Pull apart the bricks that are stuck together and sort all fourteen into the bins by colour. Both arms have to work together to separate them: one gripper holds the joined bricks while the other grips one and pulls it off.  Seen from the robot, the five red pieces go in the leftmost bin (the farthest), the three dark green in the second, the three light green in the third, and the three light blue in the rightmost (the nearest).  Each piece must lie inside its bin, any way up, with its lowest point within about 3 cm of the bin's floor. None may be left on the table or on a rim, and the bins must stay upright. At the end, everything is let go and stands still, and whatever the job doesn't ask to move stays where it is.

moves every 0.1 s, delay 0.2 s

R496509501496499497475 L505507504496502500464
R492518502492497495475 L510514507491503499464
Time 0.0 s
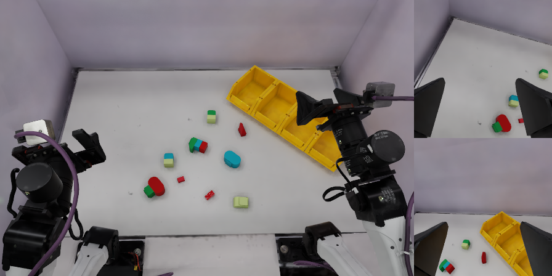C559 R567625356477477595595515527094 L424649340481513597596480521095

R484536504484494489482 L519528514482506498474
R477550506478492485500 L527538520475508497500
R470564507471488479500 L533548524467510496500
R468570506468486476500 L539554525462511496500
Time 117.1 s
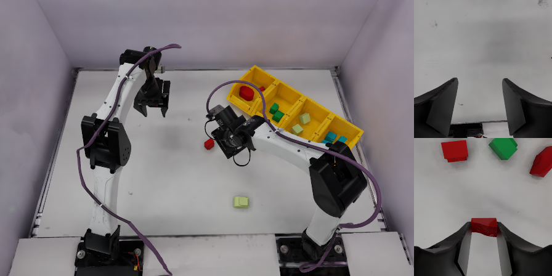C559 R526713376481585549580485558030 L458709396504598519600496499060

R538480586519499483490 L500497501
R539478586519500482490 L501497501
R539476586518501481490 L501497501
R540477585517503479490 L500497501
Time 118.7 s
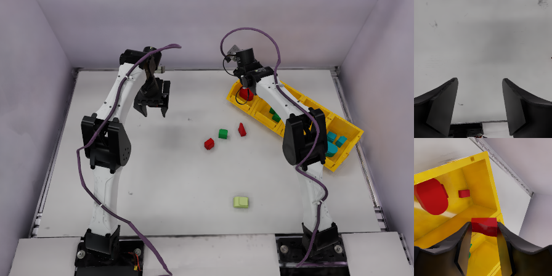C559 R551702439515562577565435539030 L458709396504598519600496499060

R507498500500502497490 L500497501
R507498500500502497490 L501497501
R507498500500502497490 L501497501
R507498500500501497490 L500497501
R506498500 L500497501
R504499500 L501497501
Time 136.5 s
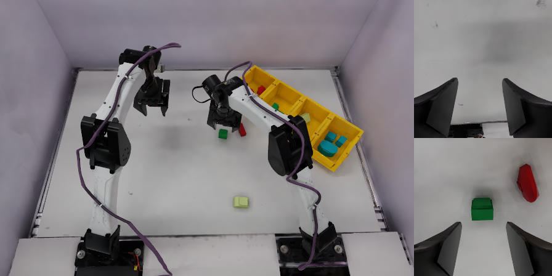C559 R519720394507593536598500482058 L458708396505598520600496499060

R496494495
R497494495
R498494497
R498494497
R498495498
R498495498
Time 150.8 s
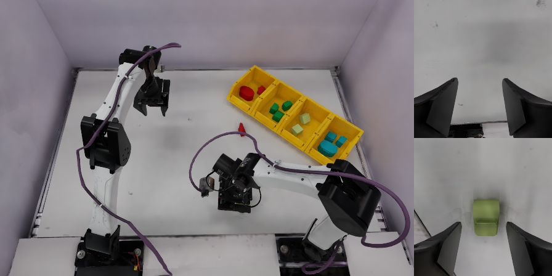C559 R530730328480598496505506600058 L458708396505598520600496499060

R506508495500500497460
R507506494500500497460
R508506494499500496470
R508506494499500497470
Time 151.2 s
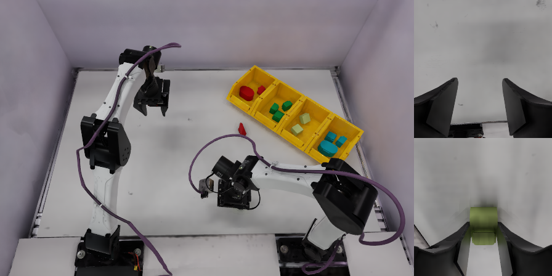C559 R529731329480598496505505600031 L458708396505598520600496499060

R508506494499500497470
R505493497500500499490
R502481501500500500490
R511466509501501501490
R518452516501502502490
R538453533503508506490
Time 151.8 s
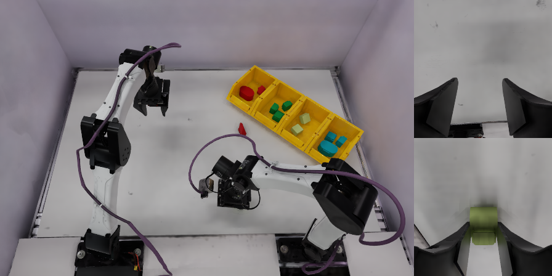C559 R529729329480598497505504600031 L458708396505598520600496499060

R554460543503513507490
R565472550505517509490
R566478552506518510490
R561481554510517511490
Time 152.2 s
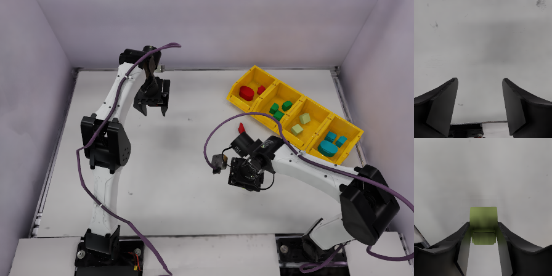C559 R543716345472596507523499597031 L458708396505598520600496499060

R557481557512517512490
R553478563516516512490
R551475569520517511490
R551476572521517509490
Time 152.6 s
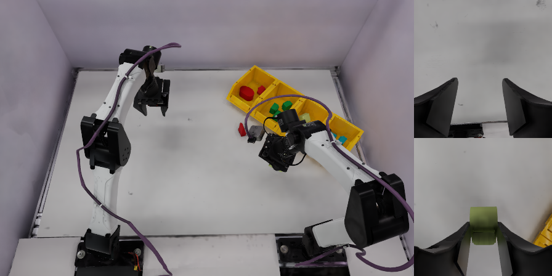C559 R565712361467591524549495587031 L458708396505598520600496499060

R552479572521518507490
R550479570521518505490
R548477568521518503490
R538478558519515502490
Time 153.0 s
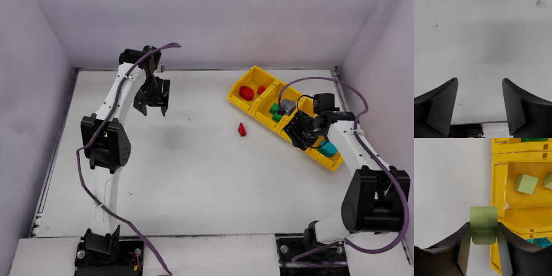C559 R581708378469584544565485574031 L458708396505598520600496499060

R531480549517513501490
R523483537513510500490
R518486529510508500490
R513488520507506499490
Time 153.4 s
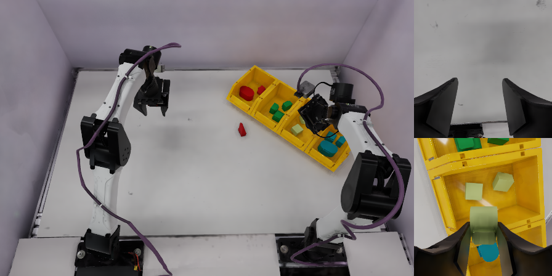C559 R594704394476575561576476560031 L458708396505598520600496499060

R509490513505504499490
R507491509504503499490
R506492507504502500490
R505493507504502500490
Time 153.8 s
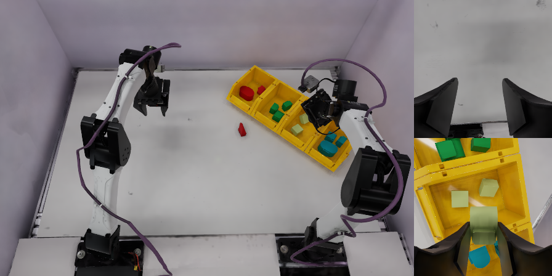C559 R596703397478573564578474557031 L458708396505598520600496499060

R505493507503502500490
R504494506503502500490
R503494506503502500490
R503494505503502500490
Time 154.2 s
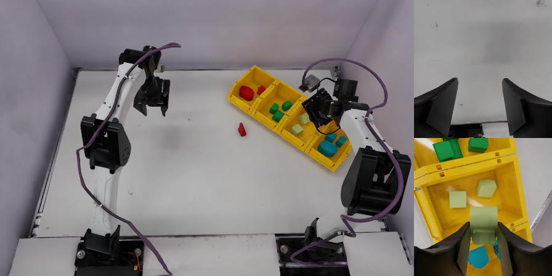C559 R596703397479573565578473556031 L458708396505598520600496499060

R503494505503502500490
R503494505503502500490
R503494505502502500490
R503494505
R503494505
R503494505
R503495505
R503496504
R503497503
R503498502
R502498502
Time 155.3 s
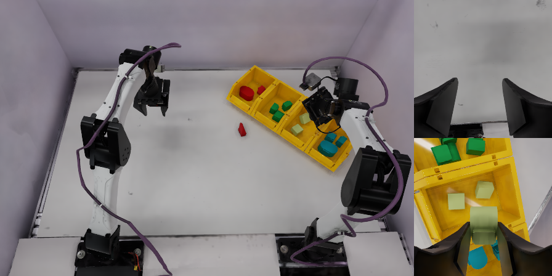C559 R597702398479572566579473555031 L458708396505598520600496499060

R502498502
R502498502
R502498502
R502498502
R502498502
R501511506502500499490
R499524511503500499490
R497537513503500499490
R494549510
R493547507
R492539507500499500490
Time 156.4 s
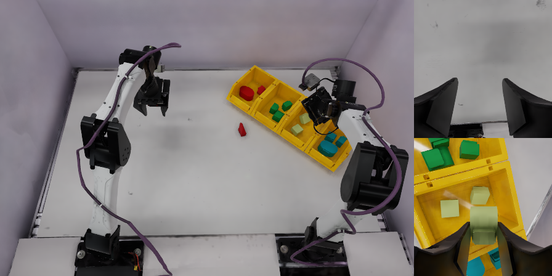C559 R598707401481570568580471553031 L458708396505598520600496499060

R491528505
R491523502500498500490
R492516498499498500514
R492512495498498500511
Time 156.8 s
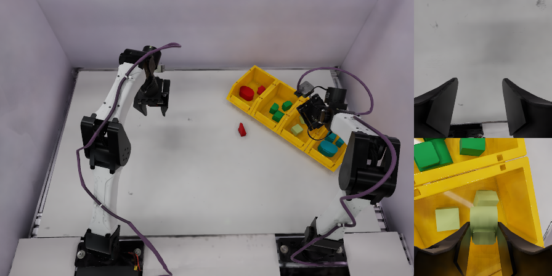C559 R597718404481571568580471553031 L458708396505598520600496499060

R494492489498498500511
R495473485
R491458478498499500500
R488443476499500501500
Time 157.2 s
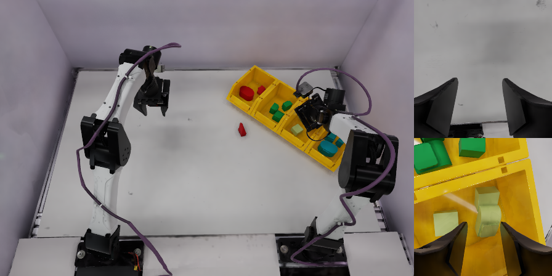C559 R597719404481572567580472553042 L458708396505598520600496499060

R474445477498503503500
R462459476494506506500
R440491476484509511506
R427515476477513514506
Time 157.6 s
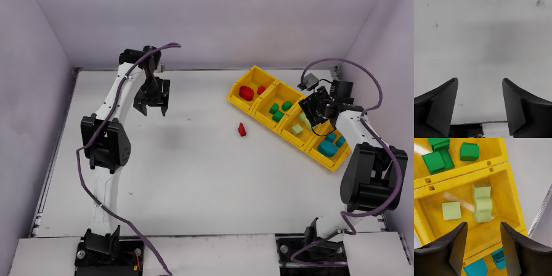C559 R595703401482569570581470550042 L458708396505598520600496499060

R420522478475517514505
R418525479475519513500
R420521479477520510500
R422515482481520507500
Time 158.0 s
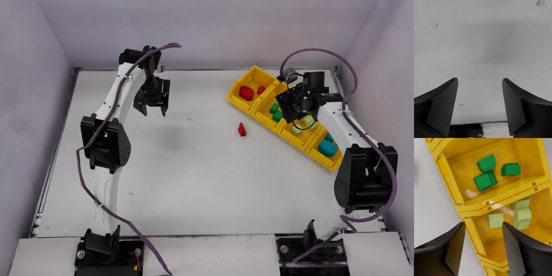C559 R568703399477578559588491547048 L458708396505598520600496499060

R431514487486516504500
R440517490490511502500
R463524492493507500500
R479528494495505499500
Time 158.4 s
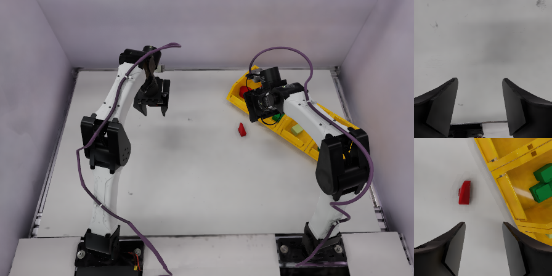C559 R542706398477583551593503537048 L458708396505598520600496499060

R493523497496504498500
R498518501498503498500
R500513499
R500507498
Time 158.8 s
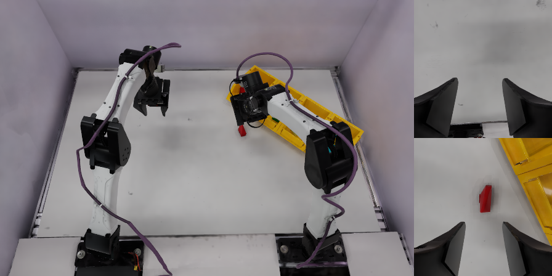C559 R537713397479585548594504533048 L458708396505598520600496499060

R499504497
R500503497
R500504496
R500504496
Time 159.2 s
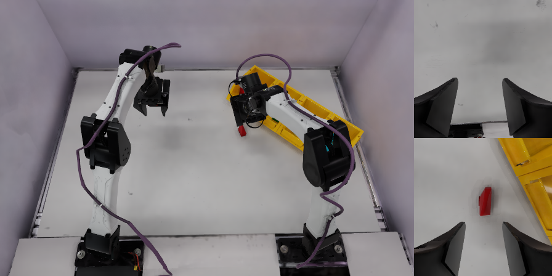C559 R537714398479585548595504532048 L458708396505598520600496499060

R500504496
R500504496
R500504496
R500504495
R500504495
R500504496
R500504496
R500504496
R500504496
R500504496
R500504496
R500504496
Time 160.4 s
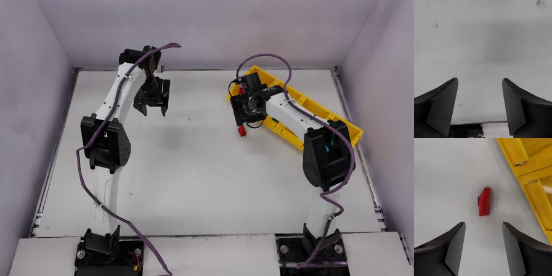C559 R537714398480585549595504532048 L458708396505598520600496499060

R500504496
R501504496
R501503497
R501502498
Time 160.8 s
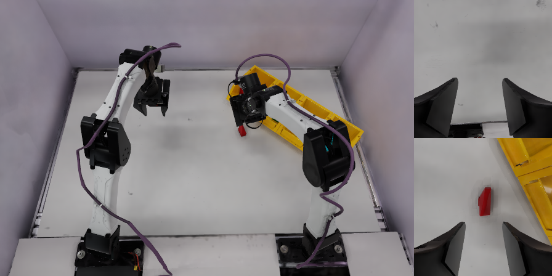C559 R537714398480585549595503532048 L458708396505598520600496499060

hold
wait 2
R499509503501500500500
R498516508501501500500
R498524511
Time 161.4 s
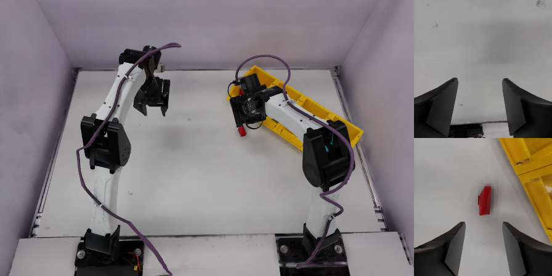C559 R537715397481585548595503532048 L458708396505598520600496499060

R498528512501502500500
R498527511
R499524511
R499517511501501501500
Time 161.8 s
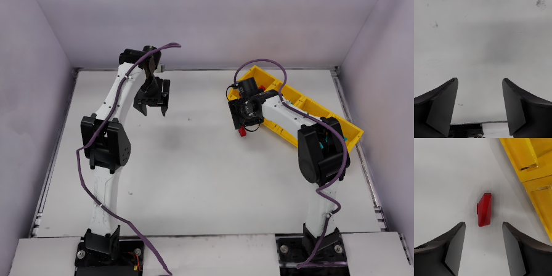C559 R537723399482586548595502532048 L458708396505598520600496499060

R500513509
R501507506501501501460
R500501505501500501460
R500498504501500501464
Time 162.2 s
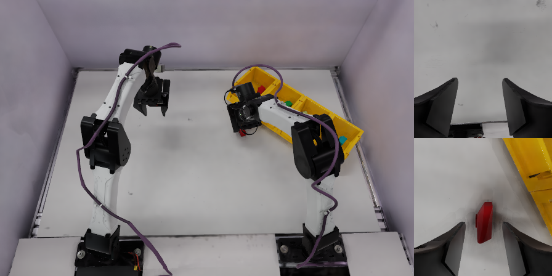C559 R536729400482586547595502532042 L458708396505598520600496499060

R501499503501500501481
R501499503501500501481
R501499503501500501481
R500488500
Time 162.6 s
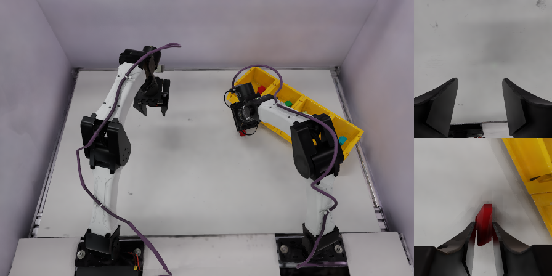C559 R536729401482586548595502532020 L458708396505598520600496499060

R500477497
R503456499503502500490
R506435501506504498490
R512414521513508496490
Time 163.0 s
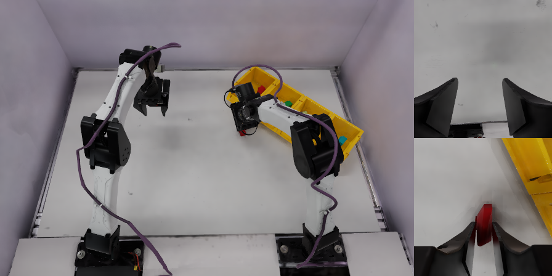C559 R536729401482586547595502532020 L458708396505598520600496499060

R517403539519511494490
R524412557522515491490
R532429565522517489490
R539459570518519488490
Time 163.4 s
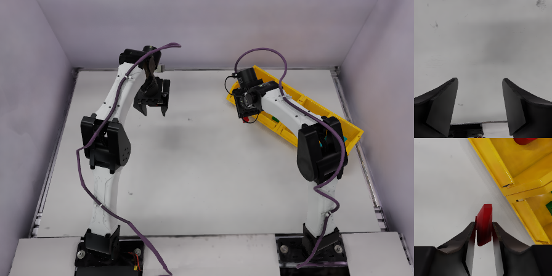C559 R537705410489578561597494525020 L458708396505598520600496499060

R546487571515520487490
R544505560510518488490
R537506549510515489490
R525500533509510492490
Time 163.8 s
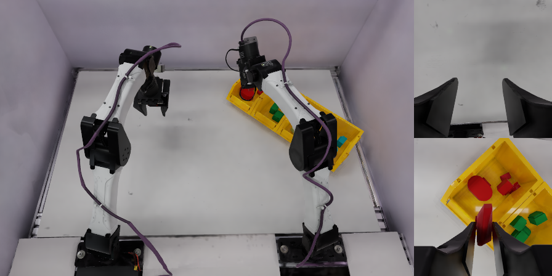C559 R543697429504567574598484509020 L458708396505598520600496499060

R517495522510508494490
R512488515509505497490
R510486512508504498490
R509490508505503498490
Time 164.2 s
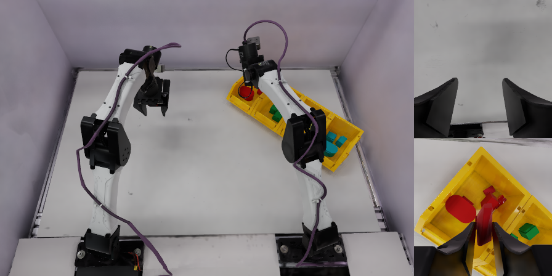C559 R549703438516563576597476499020 L458708396505598520600496499060

R509493505503502498490
R508494504503502499490
R508494504502502499490
R508494503
